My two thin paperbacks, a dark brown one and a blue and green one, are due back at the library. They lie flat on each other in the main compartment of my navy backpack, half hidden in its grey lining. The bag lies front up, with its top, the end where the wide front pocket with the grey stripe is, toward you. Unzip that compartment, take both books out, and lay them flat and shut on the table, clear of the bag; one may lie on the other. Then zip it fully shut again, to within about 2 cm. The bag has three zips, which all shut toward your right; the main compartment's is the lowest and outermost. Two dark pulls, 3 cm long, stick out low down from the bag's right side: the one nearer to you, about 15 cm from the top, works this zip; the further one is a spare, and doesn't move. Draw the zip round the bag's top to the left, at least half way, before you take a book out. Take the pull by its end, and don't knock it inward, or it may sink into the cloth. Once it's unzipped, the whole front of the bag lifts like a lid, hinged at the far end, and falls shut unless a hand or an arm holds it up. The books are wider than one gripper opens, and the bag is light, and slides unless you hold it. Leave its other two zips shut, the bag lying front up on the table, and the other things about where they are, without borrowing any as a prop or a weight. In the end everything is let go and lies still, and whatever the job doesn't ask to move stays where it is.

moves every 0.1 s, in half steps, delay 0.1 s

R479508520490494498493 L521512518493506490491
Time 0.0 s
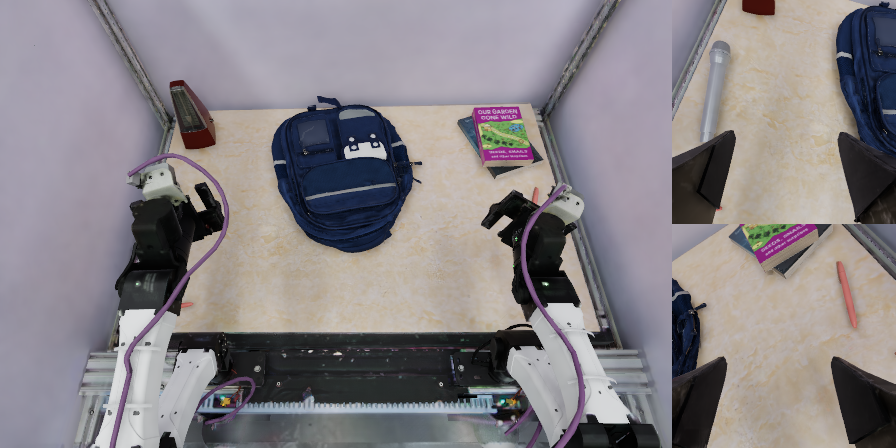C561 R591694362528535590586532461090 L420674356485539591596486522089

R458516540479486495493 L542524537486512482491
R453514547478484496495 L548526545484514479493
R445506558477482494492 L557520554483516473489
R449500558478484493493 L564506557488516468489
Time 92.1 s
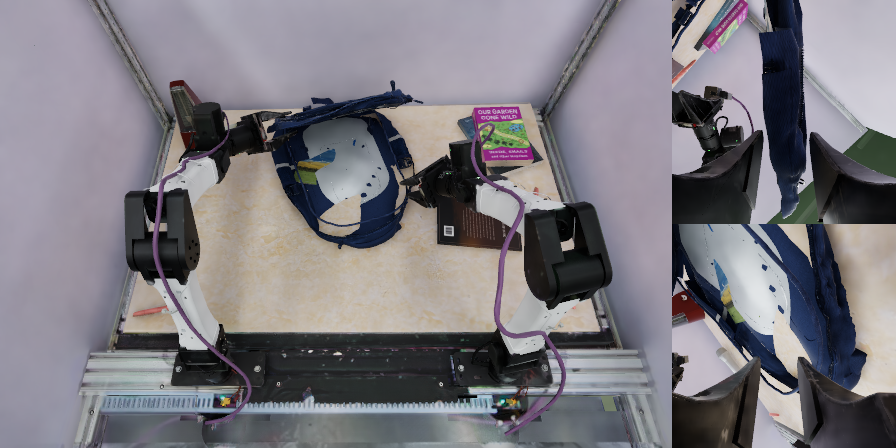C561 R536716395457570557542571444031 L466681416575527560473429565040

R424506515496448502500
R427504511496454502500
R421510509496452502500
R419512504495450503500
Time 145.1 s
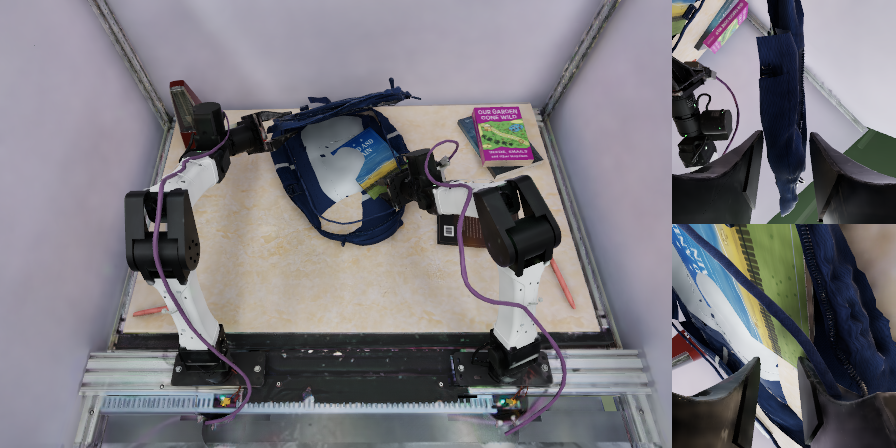C561 R523732404470571563530570435031 L466681416575527560474429565040

R461478495504552503500
R453478495505558506500
R450478499509560509500
R453478504510558511500
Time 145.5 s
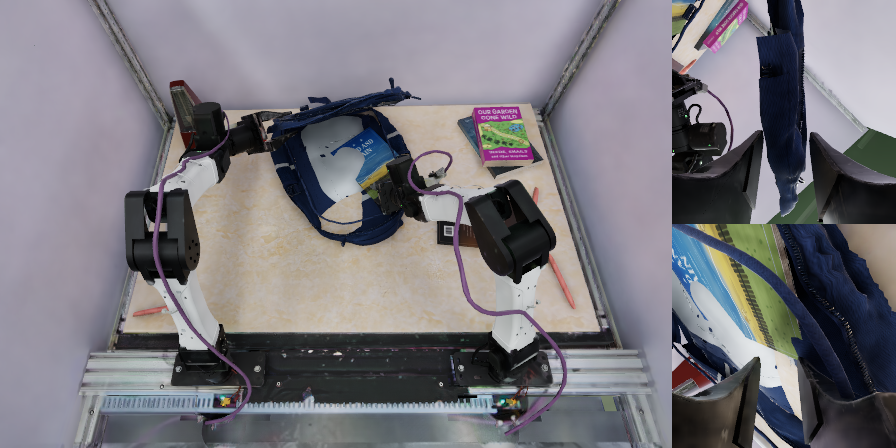C561 R519733400486574565520567428031 L466681416575527560474429565040

R464476514511546512500
R475472538516536514500
R482478543517526516500
R480484544519518515500
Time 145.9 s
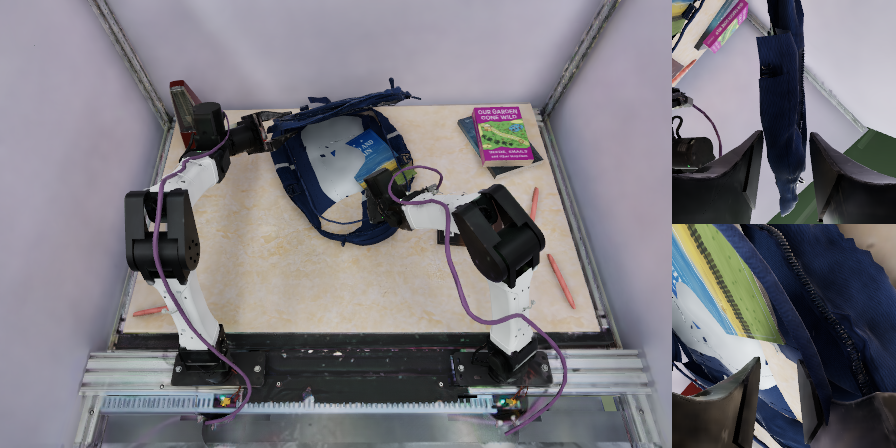C561 R516735395498576565510564424031 L466681416575527560474429565040

R477488542518514513500
R475494538517510511500
R475502534514508510500
R475504531513506511500
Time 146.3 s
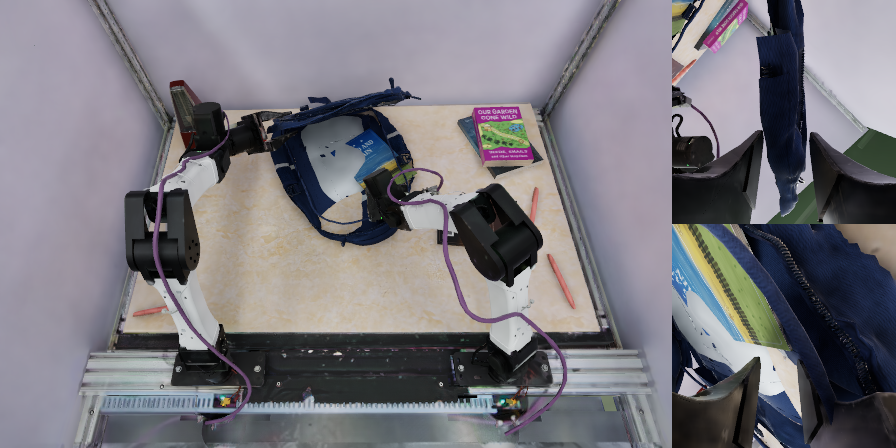C561 R516735397500575567505567426031 L466681416575527560474429565040

R475504526512506510500
R478504523509504509500
R481504519508504507500
R480504517508504507500
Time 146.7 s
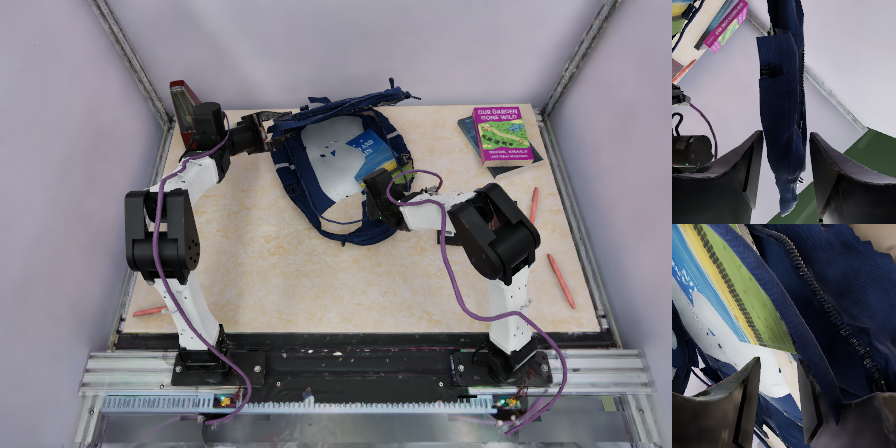C561 R516735398500573568504568427031 L466681416575527560474429565040

R480504517506504508500
R480504517506504508500
R480504517505504506500
R480504517505504506500
R477504525505504506500
R476502533505506506500
R476502537505506506500
R479500538505506506500
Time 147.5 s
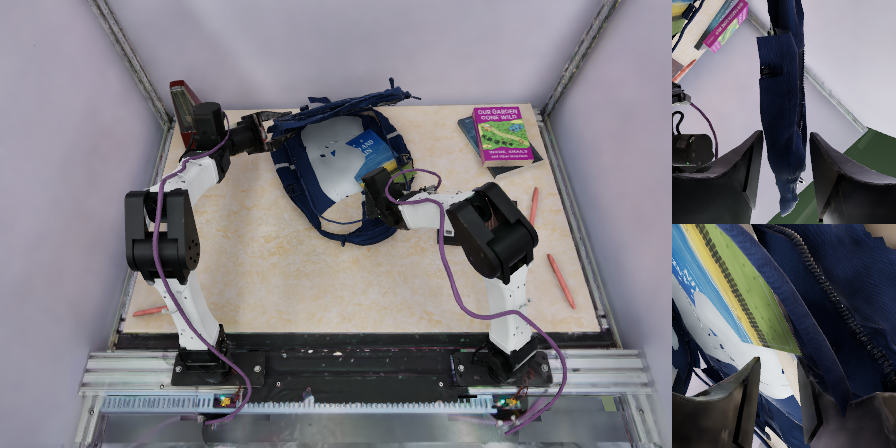C561 R515735400500573569503569427031 L466681416575527560474429565040

R492500536505506506500
R504500534507508505500
R512500532507508505500
R518500534507508505500
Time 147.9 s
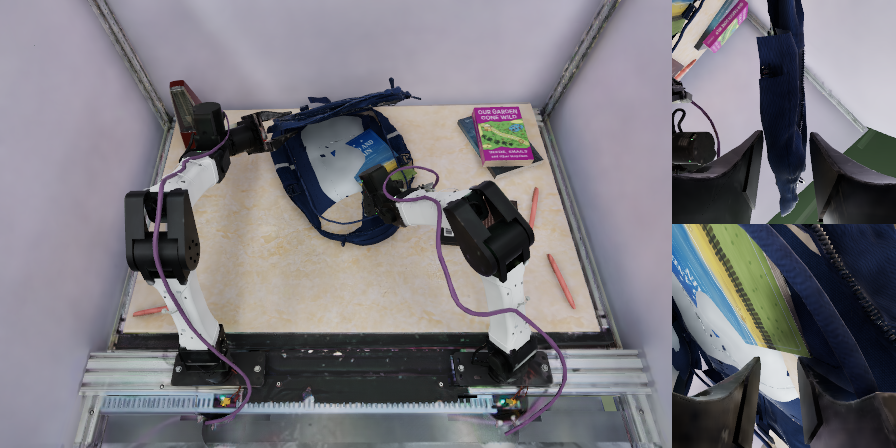C561 R514735401500573568503568427031 L466681416575527560474429565040

R525500534507506505500
R527500531505504506500
R528502528505502506500
R532500526507500505500
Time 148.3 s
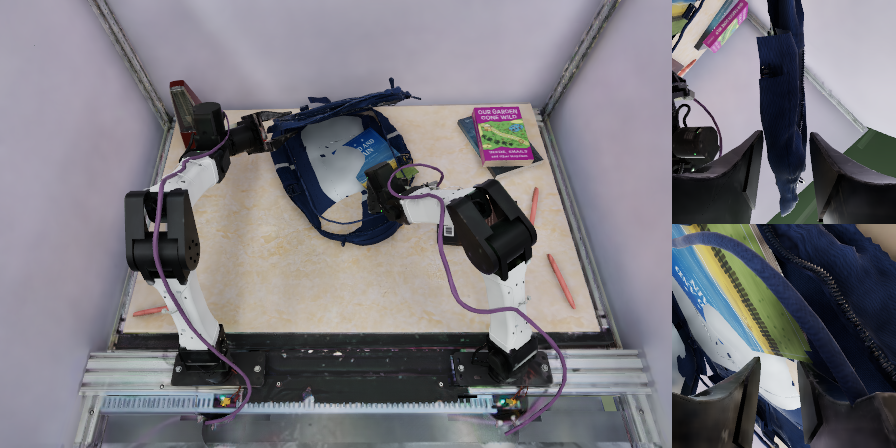C561 R517735403500573569501569427031 L466681416576527560474429565040

R534500523506500503500
R535500520
R533500519
R530500518
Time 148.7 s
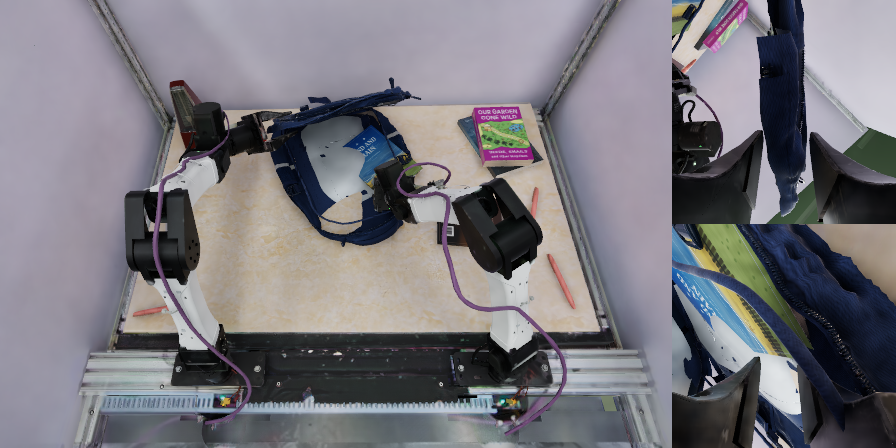C561 R521735405498572569500569428031 L466681416576527560474429565040

R529500517504500500500
R530500518
R527500517
R522500516
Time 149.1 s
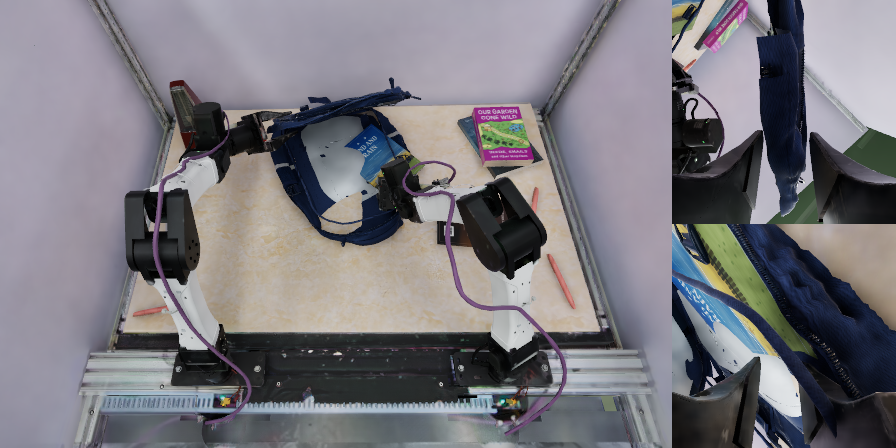C561 R523735405497572569501569428031 L466681416576527560474429565040

R516500514
R514500513
R514500513
R513500511
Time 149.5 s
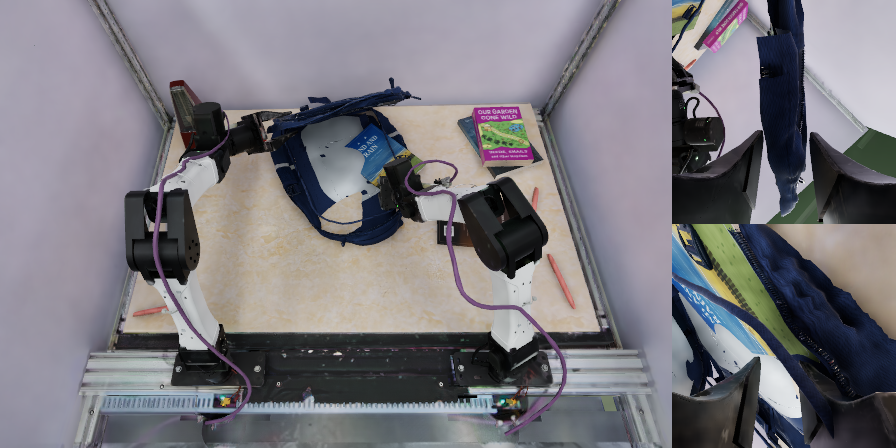C561 R524735406496572569502569428031 L466681416576527560474429565040

R513500511
R513500511
R513500511
R505486506504500498500
R500472500504496498500
R498458496504488498500
R495444496505484502500
R505430506507472505500
R516414521512460510500
